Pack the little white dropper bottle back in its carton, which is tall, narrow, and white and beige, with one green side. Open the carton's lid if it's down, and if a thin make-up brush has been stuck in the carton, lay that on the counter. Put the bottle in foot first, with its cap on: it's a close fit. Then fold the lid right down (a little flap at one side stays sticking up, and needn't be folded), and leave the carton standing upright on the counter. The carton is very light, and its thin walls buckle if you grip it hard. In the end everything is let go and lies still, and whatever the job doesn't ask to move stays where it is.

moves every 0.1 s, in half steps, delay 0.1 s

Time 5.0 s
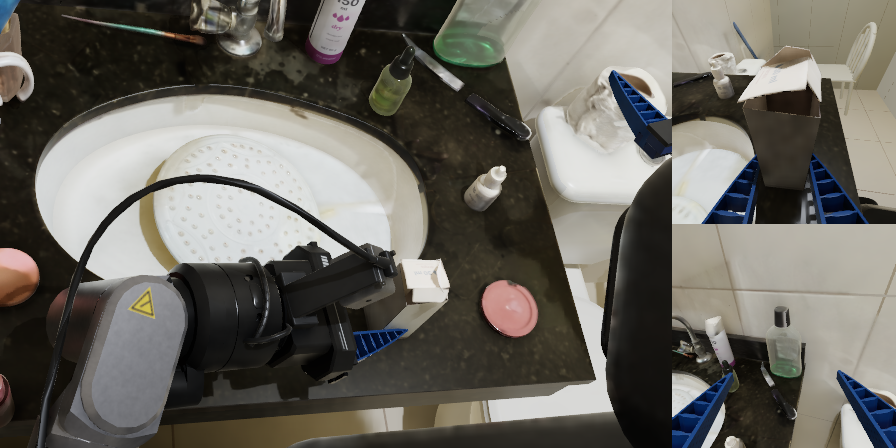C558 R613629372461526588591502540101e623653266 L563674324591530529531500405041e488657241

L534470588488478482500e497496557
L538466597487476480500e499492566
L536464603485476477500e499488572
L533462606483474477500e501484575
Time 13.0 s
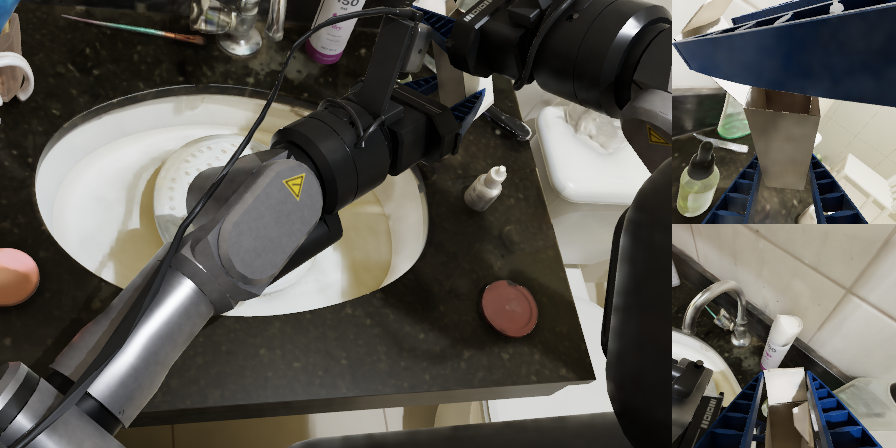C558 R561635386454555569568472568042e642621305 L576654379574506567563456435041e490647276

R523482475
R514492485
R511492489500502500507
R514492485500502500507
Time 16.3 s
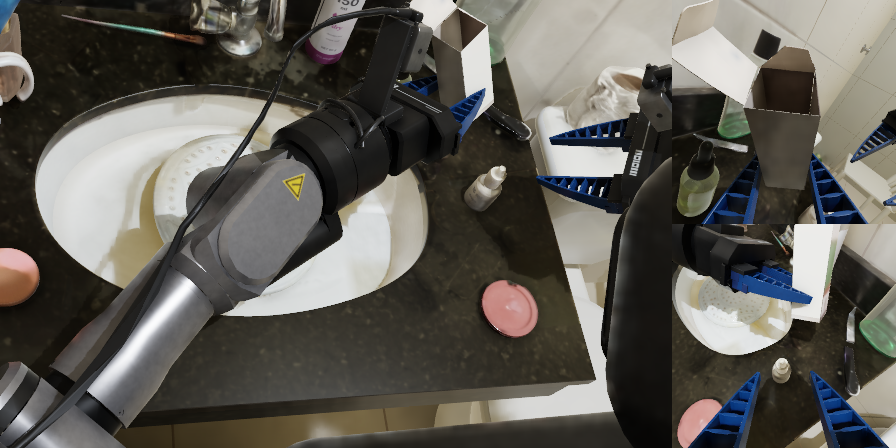C558 R598656359431566531537495593048e667613275 L576654379574506567563456435041e490647276

R508516494498500508500
R505516495498502508500
R505512495498500508500
R505512495498500508500
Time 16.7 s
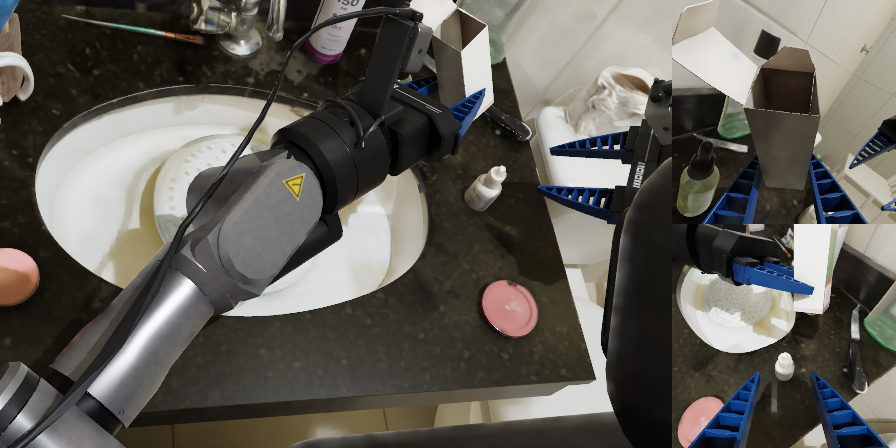C558 R599659358427562530536498593048e666616273 L576654379574506567563456435041e490647276

R505512497498502506500
R505512495498500506500
R505508497
R502504499
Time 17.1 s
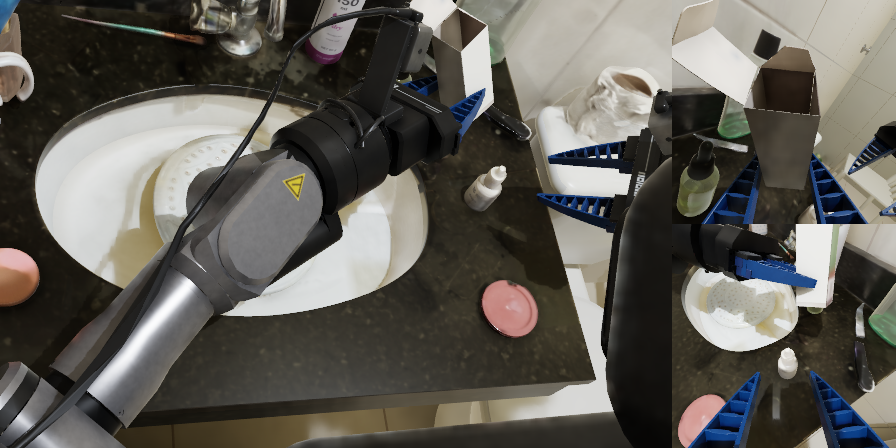C558 R600661357425559529536500593048e665618272 L576654379574506567563456435040e490647276

hold
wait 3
L503498495503502503500e501502496
L509498475517506515500e497508487
L516494450535512530500e491514471
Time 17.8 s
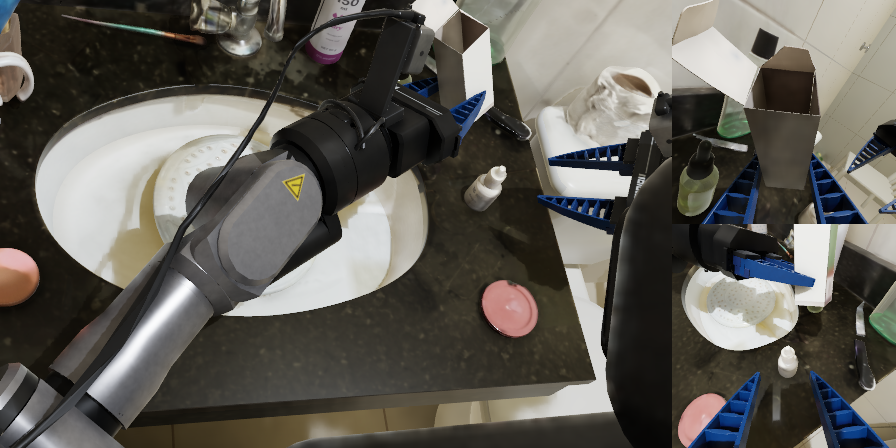C558 R600661357425559529536500593048e665619272 L577654378575507566563461433040e489648275

L517494428549516542500e486520459
L514492417557516551500e485522448
L509488411564516555500e485522442
L503482414568514556500e486520438
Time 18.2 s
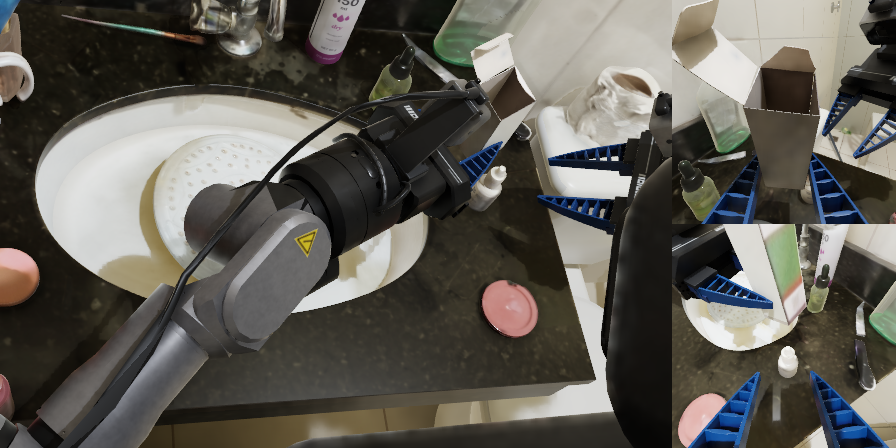C558 R600661357425559529536500593048e665619272 L580652363579508560559511420040e487652267

L492482421566510555500e488518439
L487478432559506549500e489514441
L483476448551504541500e491510450
L483478462539502531500e494506461
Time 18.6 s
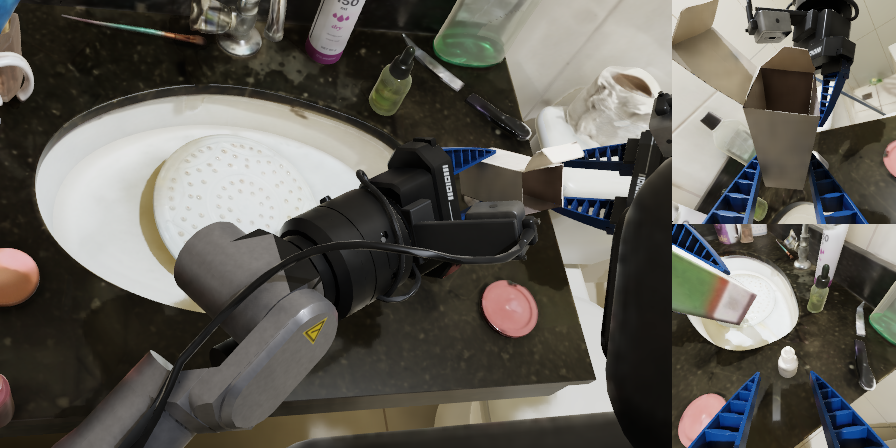C558 R600661357425559529536500593048e665619272 L578648348579512560538567436040e485655255

L487486478522500518500e497504474
L496494491507500506500e499502489
hold
hold
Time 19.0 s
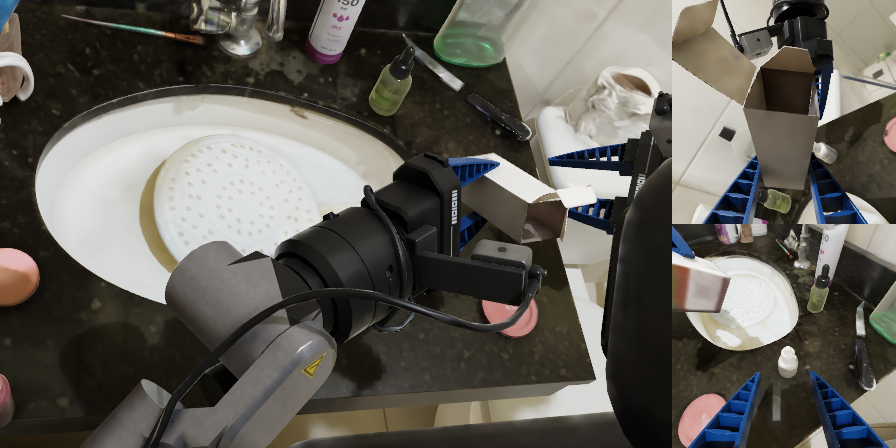C558 R600661357425559529536500593048e665619272 L576646344578512561530579446040e484656250

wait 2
R485516510502502501492
R472528517501502502492
R472526513499500502488
R475520514500498500492
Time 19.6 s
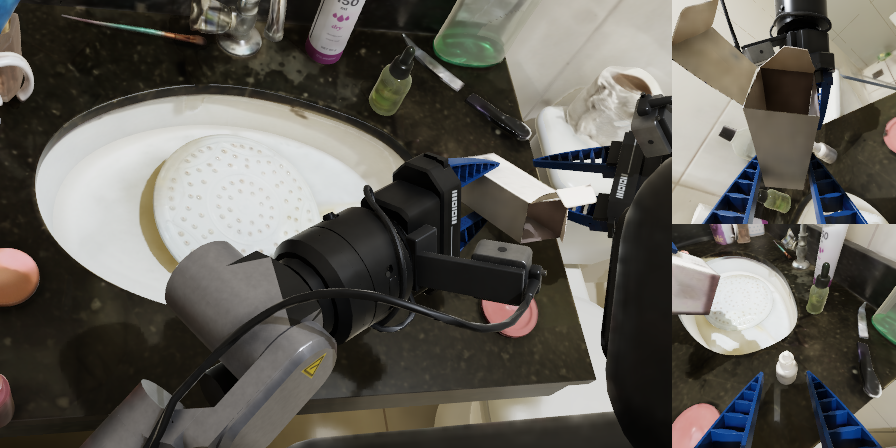C558 R597664359424558530537500593039e663621273 L576646344578512561530579446040e484656250

R478518513
R481516509
R488510505
R491510504
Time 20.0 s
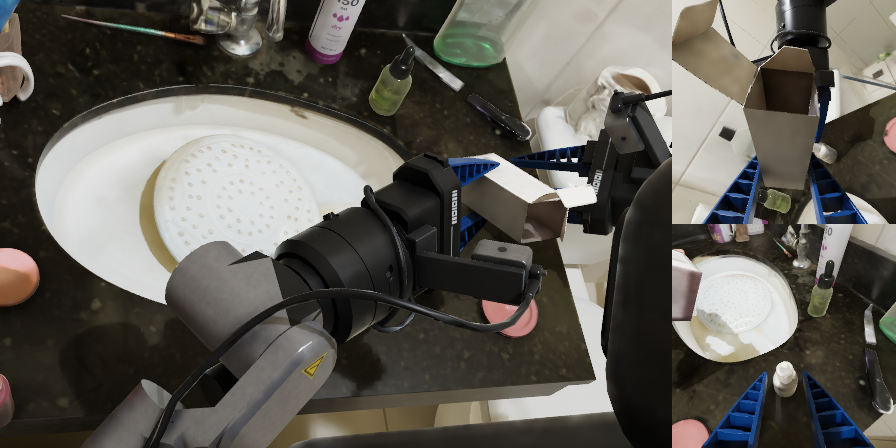C558 R593668361424558530536500593034e661624276 L576646344578512561530579446040e484656250

R490510506
R490510506
R490508506
R491508504
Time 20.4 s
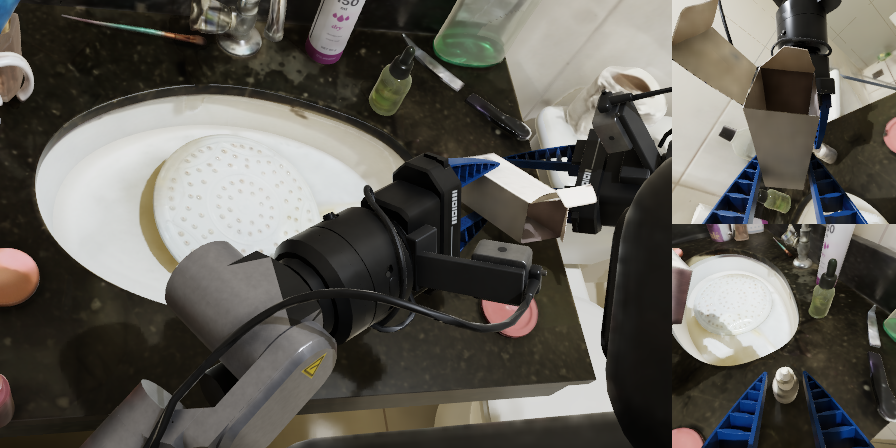C558 R591669362424558530536500593034e660625277 L576646344578512561530579446040e484656250

R491508504
R495506503500500500492
R499504502500500500492
R502502501501500498484
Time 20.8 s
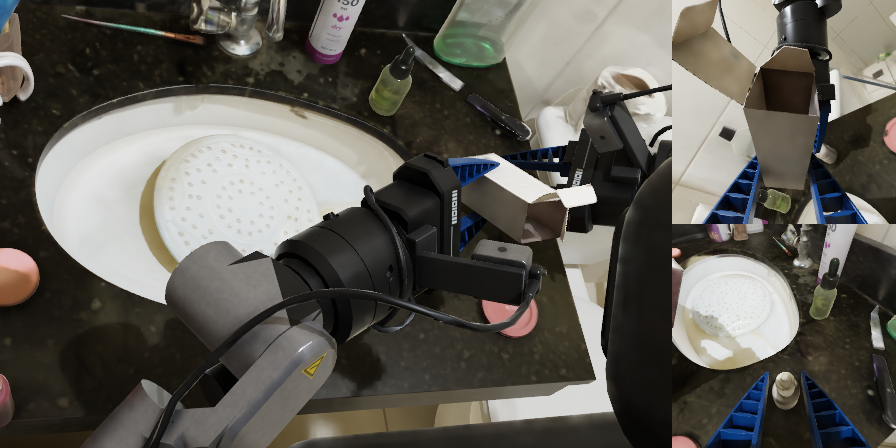C558 R590670362424557530537500593029e659626278 L576646344578512561530579446040e484656250

R500502500501500498485
R500502500501500498491
R502502501500500500494
R502502499500500500494
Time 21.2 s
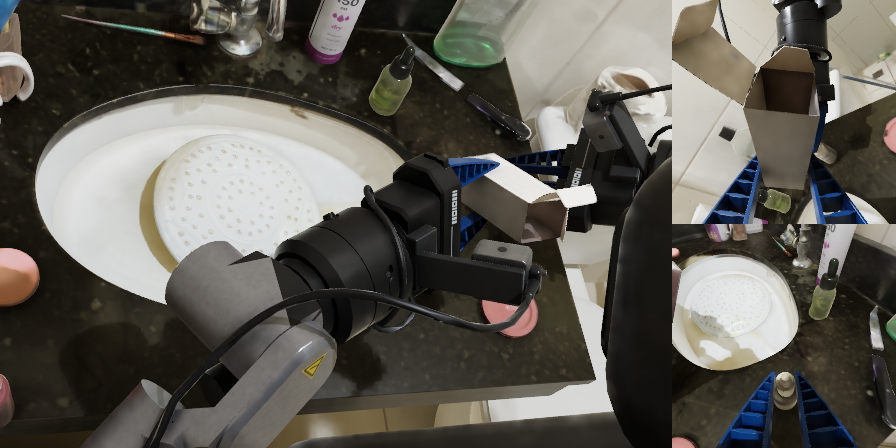C558 R589670363424557530537500593019e659626278 L576646344578512561530579446040e484656250

R502502499500500500494
R500502500500500500504
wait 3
R500472500
R500442500
R510418486508496500500
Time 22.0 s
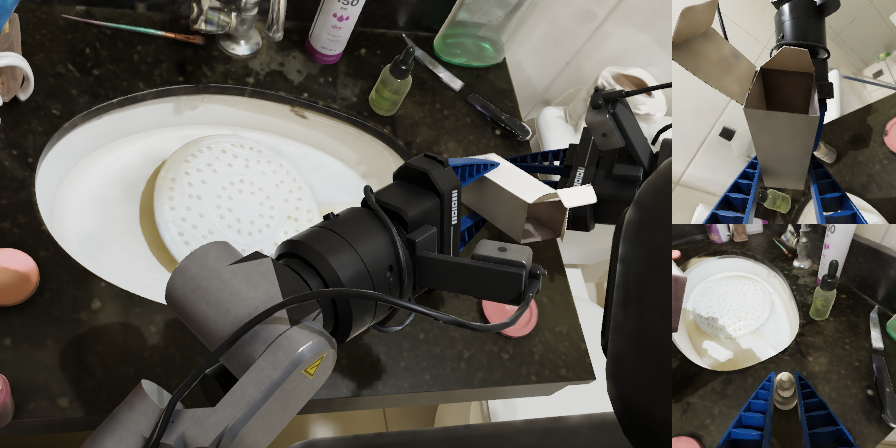C558 R590667362424558530537501593019e660624277 L576646344578512561530579446040e484656250

R518412472515492500500
R527424453522488502500
R528430443530484504500
R528442435528484503500
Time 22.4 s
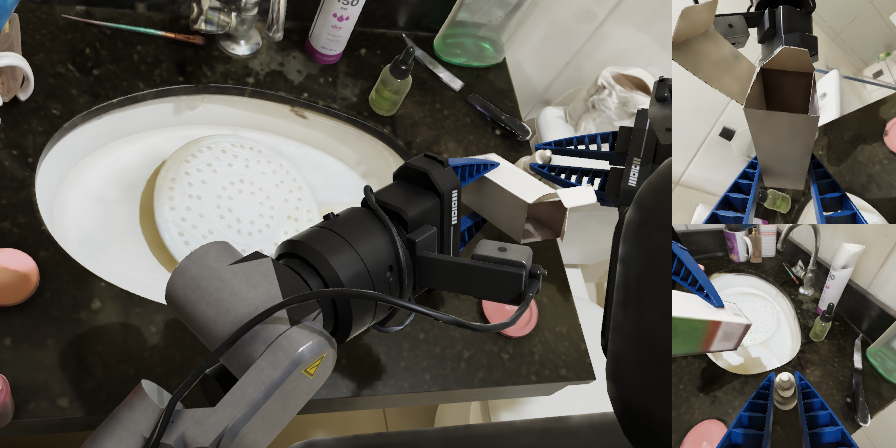C558 R593651355421553531530488595019e665619270 L576646344578512561530579446040e484656250

R524442434530482504500
R519444430529482506500e491524433
R516444432529482508500e488522439
R508444432528480510500
